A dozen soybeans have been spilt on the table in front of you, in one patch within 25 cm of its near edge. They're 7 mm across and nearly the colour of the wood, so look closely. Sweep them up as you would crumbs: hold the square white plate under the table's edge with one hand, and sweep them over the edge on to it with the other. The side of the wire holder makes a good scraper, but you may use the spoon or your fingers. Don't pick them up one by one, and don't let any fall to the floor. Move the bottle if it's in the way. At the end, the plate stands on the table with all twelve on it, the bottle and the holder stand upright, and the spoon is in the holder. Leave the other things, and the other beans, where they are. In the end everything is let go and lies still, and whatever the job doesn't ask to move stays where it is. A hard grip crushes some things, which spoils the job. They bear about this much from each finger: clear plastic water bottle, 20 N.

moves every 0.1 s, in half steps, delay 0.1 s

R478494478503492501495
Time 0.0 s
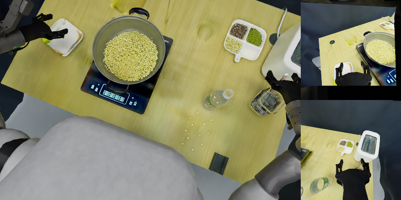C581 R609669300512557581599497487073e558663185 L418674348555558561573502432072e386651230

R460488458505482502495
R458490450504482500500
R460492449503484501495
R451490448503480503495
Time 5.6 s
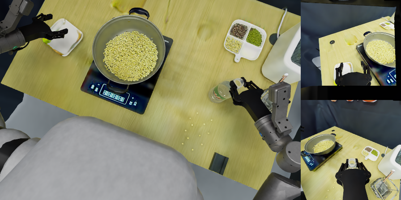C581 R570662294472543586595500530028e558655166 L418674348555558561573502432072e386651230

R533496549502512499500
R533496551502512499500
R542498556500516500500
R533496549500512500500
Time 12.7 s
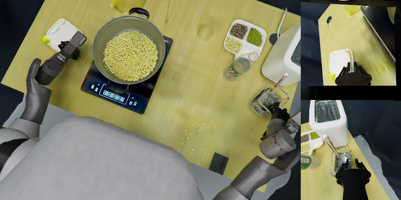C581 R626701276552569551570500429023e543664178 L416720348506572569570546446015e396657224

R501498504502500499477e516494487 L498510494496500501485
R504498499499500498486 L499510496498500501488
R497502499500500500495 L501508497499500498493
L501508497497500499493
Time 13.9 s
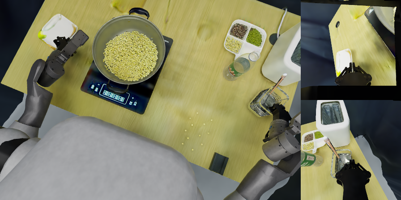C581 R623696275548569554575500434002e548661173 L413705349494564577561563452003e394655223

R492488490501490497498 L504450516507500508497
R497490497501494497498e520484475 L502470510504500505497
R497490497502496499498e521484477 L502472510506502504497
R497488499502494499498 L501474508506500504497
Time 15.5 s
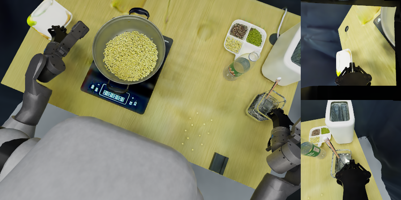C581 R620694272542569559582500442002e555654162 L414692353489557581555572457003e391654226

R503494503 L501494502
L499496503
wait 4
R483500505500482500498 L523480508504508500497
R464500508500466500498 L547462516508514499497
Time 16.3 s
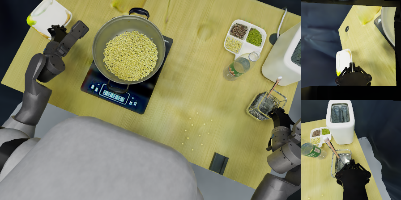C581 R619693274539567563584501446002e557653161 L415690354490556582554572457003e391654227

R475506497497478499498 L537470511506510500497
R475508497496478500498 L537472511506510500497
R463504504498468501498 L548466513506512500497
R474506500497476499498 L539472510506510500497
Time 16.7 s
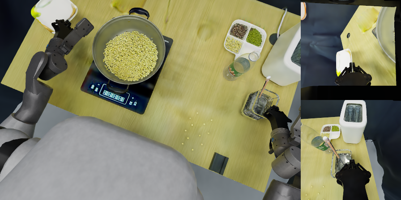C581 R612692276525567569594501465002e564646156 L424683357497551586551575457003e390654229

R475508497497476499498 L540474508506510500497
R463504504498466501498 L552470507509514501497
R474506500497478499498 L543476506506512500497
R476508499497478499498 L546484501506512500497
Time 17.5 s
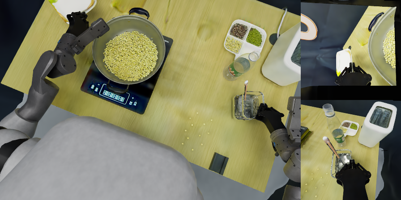C581 R601692277500567574600500500002e578633153 L441675358512544589543579456003e389654233

R477506501498476501498 L550496491503514501497
R479508502497476499498 L547500488504514500497
R467506504498468501498 L561500484504518500497
R480502504498478501498 L544504487503514501497
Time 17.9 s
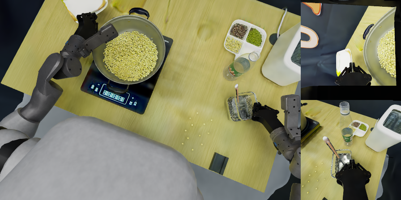C581 R595693279484568572598500522002e584629156 L452674356522541588537580453003e388654235

R478504504497478499498 L546500486503514501497
R461504509500466500498 L560500483505516502497
R473504507500476500498 L546502486503512501497
R477504507497478499498 L546502486503512501497
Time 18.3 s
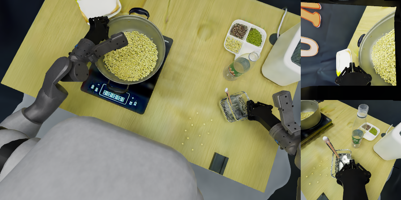C581 R590693280472568568592500538002e590626160 L462674353530539587532582452003e388654237

R464506508498468501498 L559502481503516501497
R477502507500476500498e515504526 L545502484502514499497
R480504508499476498498e514508529 L543502483503512501497
R466504511500468500498 L555502476505516502497
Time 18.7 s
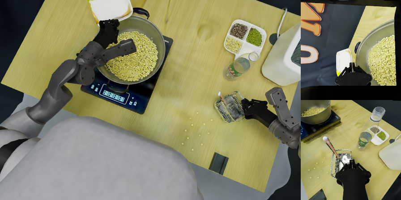C581 R584694281460568561583500555002e594625166 L471673350538537585527583452003e389655239

R478500511500478500498 L546504480503512501497
R481500512500478500498 L544504480501512502497
R470504510500468500498 L557502475503518503497
R478500511501478502498 L543502479501514502497
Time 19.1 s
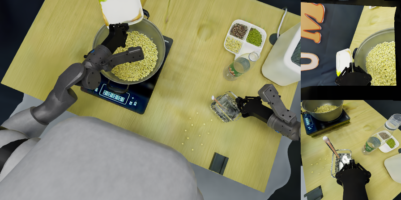C581 R578694283448569551570500572002e596628173 L482673345547535581521585451003e389655241

R482502514501478502498 L541504479501514504497e507504506
R474510510500468500498 L555502471502520506497e507506512
R480504510500478500498 L542504477499516503497
R489508511500478500498 L541504477501514502497
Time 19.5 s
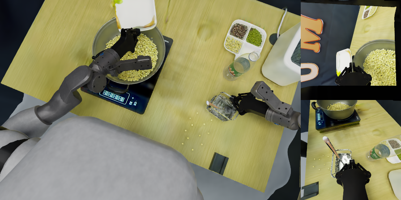C581 R574695285440568542557500582002e597632182 L491674341554536576513586450003e390656243

R490522502498468501498 L555504470501518504497
R490516506499478503498e511498545 L542504475499514503497
R499510509e516482519 L541502477501514504497
R506518498 L554504468502520506497
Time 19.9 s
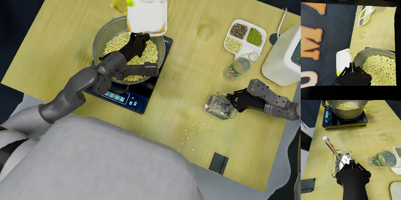C581 R573698285434568533544500590002e598633188 L499674336561536571506587451003e392656246

R501514497 L541504473501516502497
R497512499 L540502476501514502497
R497512499e508488503 L551504467502518506497
R497510499e512482502 L541502473501514504497
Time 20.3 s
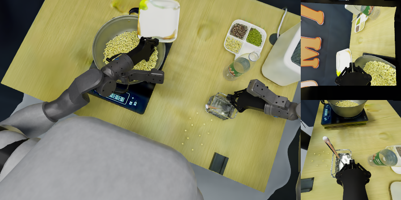C581 R573700285434568532544500590002e599632189 L507674331567537564499587451003e393657249

R503506497499500498514 L542502475501512502497
R501506497499500498505 L553504466501518504497
R499506496 L541502473499514503497
R498506494498500501509 L540500476501514502497
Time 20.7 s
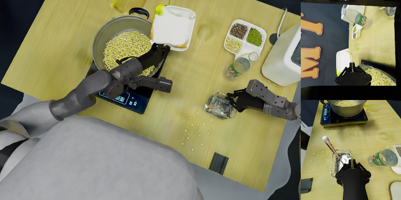C581 R573700285435568533544499590007e600630190 L516674325573538557492588453003e396659253

R499504496498500501513 L554502468501518504497
R499504496498500501510e510484503 L541502473501514504497
R510492492498500501510e514472499 L534500478501512502497
R525480488499500498509 L537504474501512504497
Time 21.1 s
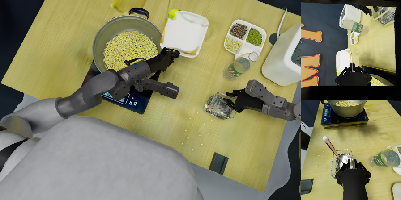C581 R573701284434568532544501590020e601628190 L525674320578539549485588455003e400660257

R524476490502502499506 L543502472501514504497
R513486495 L526502483500508500497
R510488494 L519502488500506500497
R512486493 L520504486499506503497
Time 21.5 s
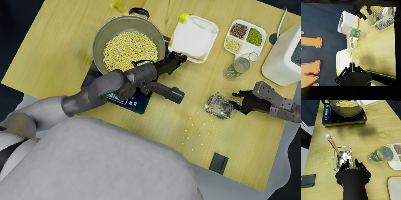C581 R577697283435568533545500589026e603624188 L531675316581539544481588457003e403661259

R514484492 L522502485499508503497
R510488494e509476501 L519500488500506500497
R509490494e510476503 L514502492500504500497
R509492496 L513502490501504502497
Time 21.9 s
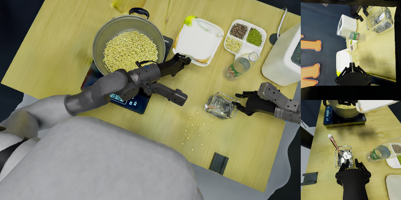C581 R579695281435568533545500589026e604622187 L534675314582540541478588458003e405661260

R508490499 L512500493
R506492498 L512500491498504501497
R507492497 L510502492
R506492498 L509504494500504500497
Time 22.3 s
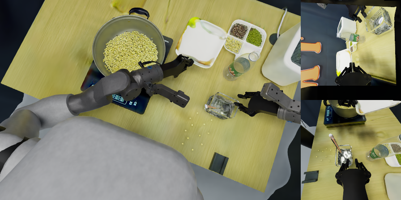C581 R580693281435568533545500590026e604620187 L536674313583540539477588459003e406662261

R504494500 L505502496
Re504488505
Re504490505
hold
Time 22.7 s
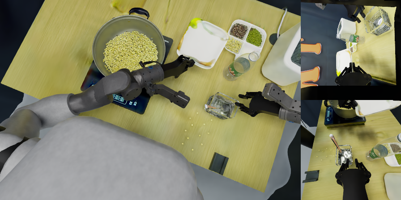C581 R581693281435568533545500590026e605619187 L537675312583540538476588459003e406662261

hold
hold
hold
hold
hold
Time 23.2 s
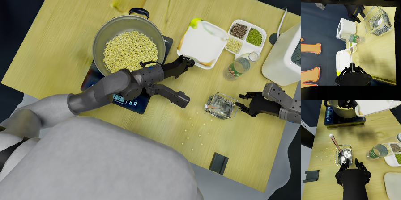C581 R581693281435568533545500589026e605618187 L537675312583540538476588459003e406662261

hold
R496484506497512510500
R492468512494526517500
R491464510493532520500
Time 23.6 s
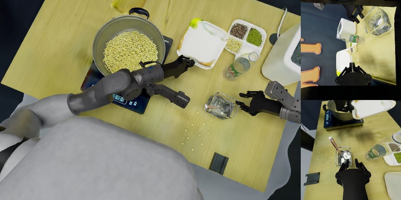C581 R580689283434564538553505585026e605617186 L537675312583540538476588459003e406662261

R490464508493532520500
R490466508493530520500
R488468509493530520500
R485470510493532520500
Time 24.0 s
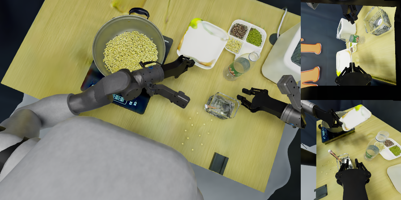C581 R579681286435556552570517569026e605611181 L537675312583540538476588459003e406662261

R484472509491530521500
R480472510492530523500
R480472514494530522500
R474476515493530520500
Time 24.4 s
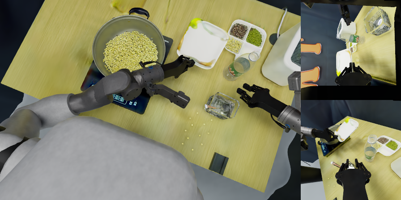C581 R576674290441548565580532550026e606605177 L537675312583540538476588459003e406662261

R472476517493530520500
R467476520493530520500
R466478522493530520500
R461480522494528522495
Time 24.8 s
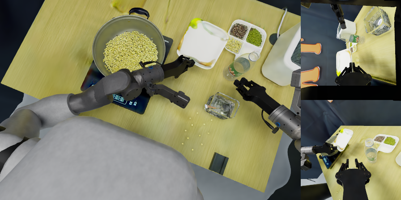C581 R571669295451543576584546528026e606600175 L537675312583540538476588459003e406662261

R462482524494528522495
R463486526494530522500
R464486527494530524500
R466494529494528522500
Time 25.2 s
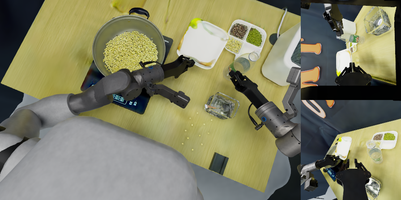C581 R566665301464540584580560506021e605602176 L537675312583540538476588459003e406662261

R472498528495524519500
R477496524497518514500
R485498521500514511500
R488500518501510508500
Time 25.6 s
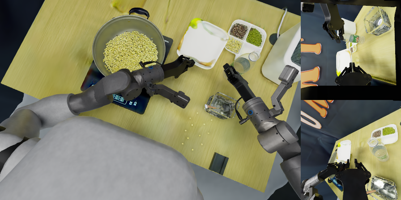C581 R563666306473539588573568492021e605609177 L537675312583540538476588459003e406662261

R491502514499508507500
R492502512499508507500
R493500514499508507500
R492502512499508507500
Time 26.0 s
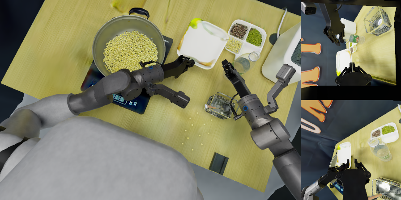C581 R562667309477540589569571486021e604614178 L537675312583540538476588459003e406662261

R492500512500508506500e490530502
R492500507e493522499
R494500502
hold
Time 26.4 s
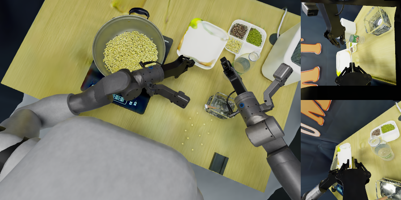C581 R561667311479539590567573484021e603619179 L537675312583540538476588459003e406662261

hold
R494506513
R491512525500498500500
R492510529
R497504519
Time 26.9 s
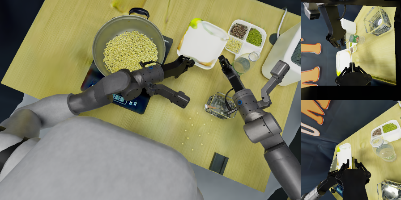C581 R560669314478539589567573484021e602622181 L537675312583540538476588459003e406662261

R497504514503500501495
R497506514502498499495
R495506515
R497502514
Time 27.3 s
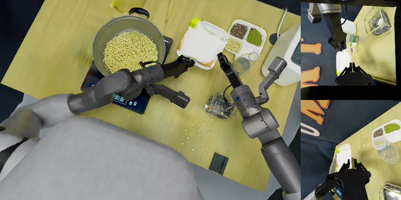C581 R559670317478538590567573486017e601626183 L537675312583540538476588459003e406662261

R496504512
R496506512
R496504512
R499502507500500500483
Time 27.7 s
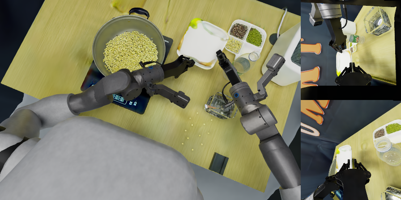C581 R559670319478538590567573486017e600628184 L537675312583540538476588459003e406662261

R499500503500500500483
R500502500500500500492
hold
hold
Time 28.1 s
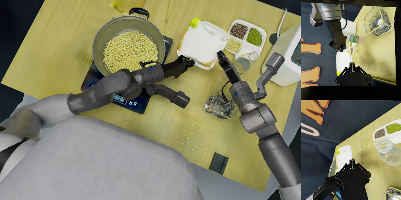C581 R559671319478538590567573486004e600629185 L537675312583540538476588459003e406662261

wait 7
L500500500500500500514
L500500500500500500511
L500500500500500500508
R498494501
R498494501
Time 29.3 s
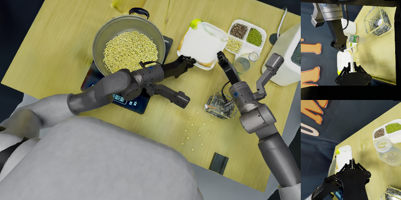C581 R559671319478539589567573485004e600629185 L537675312583540538476588459013e406662261

R500496500
L478492489500500500506
L455480479500500500506
R517496478 L445474475495498504507
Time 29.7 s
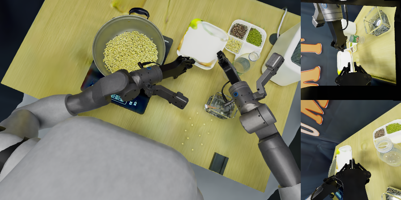C581 R559671319478539590567573485004e600626184 L533672310583540538476588459018e403660261

R533496454498498501497 L445470475490498506500
R542498438496498500497 L465468484483500507500
R536498434493500499497 L483470496478500509500
R524496430493498499497 L497470503477500507500
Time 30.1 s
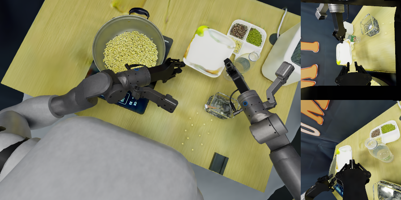C581 R566669309477540589566573484004e603614178 L525668306580550532471580448021e399658261

R516494427496498500497 L503470503479500506500
R512496426494498500497 L508480503478500509500
R506498424494496500497 L512484504475500508500
R504498423494496500497 L515488505475498508500
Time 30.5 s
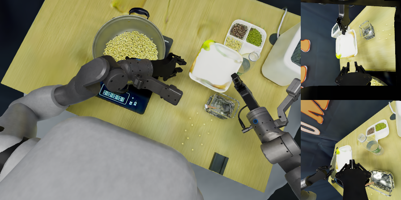C581 R568666295475541588566574484004e605593175 L526665305577560522466568435021e407659269

R506500422491498499497 L517492504476498510500
R504502423493498499497 L520494503478500509500
R501502422494498500497 L520494503478500509500e528472564
R499506421492498501497 L519498499476500510500e520464567
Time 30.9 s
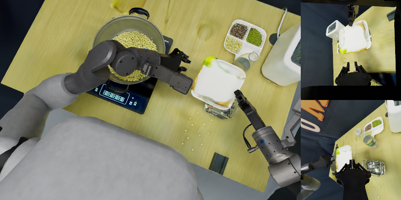C581 R569665280473544586566573483004e603573177 L530664304573567510462552423021e415658277

R499506423492498501497 L516500507480500510500
R497508423493498503497 L519502499480500508500
R497508423493498503497 L520502496480500508500
R493510423494498500497 L526506494483500507505e521470541
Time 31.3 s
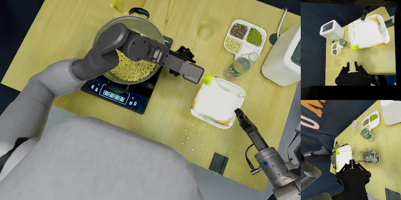C581 R568665266471547583565574482004e599563179 L534664305569573500460538417021e421653286

R493512423494500500497e484476493 L529510493485500506505e516468541
R491514424493500503497e487484488 L526516496490500508500
R493508428494500502497 L529516491490500506500
R491512428494498502497 L529516486489500504500
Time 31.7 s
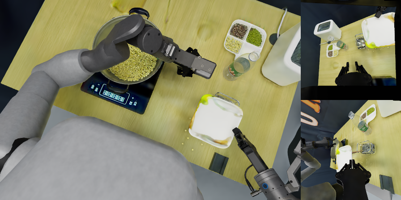C581 R566667251469549582565574480004e597558179 L540666303566575493458529414025e426649292

R487518425493498503497 L527516487489500504500e519480520
R490524426493498503497 L529516486487500505500e517476526
R488526427493498503497 L525518497491498506500
R487532430493500503497 L528518489489500504500
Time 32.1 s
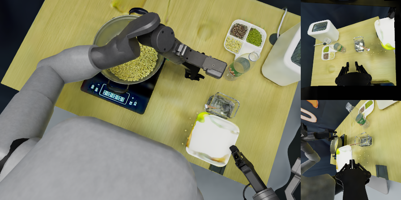C581 R563671237467551579564574479004e597559180 L545669300564576487458520412025e431647294

R483536431493500503497e513530490 L528518484489500504500
R483540431494500502497 L527516487489500504500e525484514
R486540437494500502497 L527516487487500505500e524480516
R482544438495500504497 L526520494491500506500
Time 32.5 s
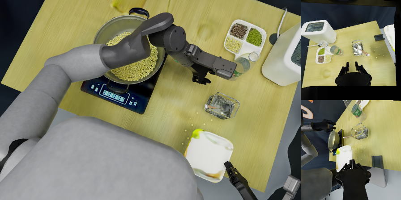C581 R560678224466554577563574477004e600566178 L551672297562576480457511410025e437646295

R481546441495500504497 L526520490490500506500
R479550442494500502497 L525520488489500504500
R480552444494500502497 L525520488489500504500
R479556446494500502497 L525524486491500504500e525492503
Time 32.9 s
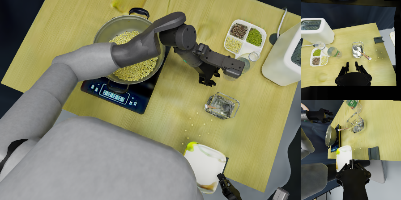C581 R557687214465555576562574475004e603577176 L556676295559576475457504410025e442645296

R479556448494500502497 L526526485493500503500e521490504
R480556450494500502497 L524530490
R480556450494500502497 L525532486
R481552452494500502497 L520532486
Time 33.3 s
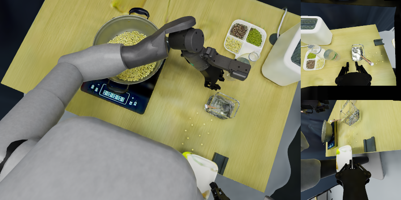C581 R554697206465556575561574473004e605588173 L561681293559576473457501410025e446644295

R483544457 L517528489
R487534467 L514524492
R489520478496498501497 L507514495
R491516482 L504512494
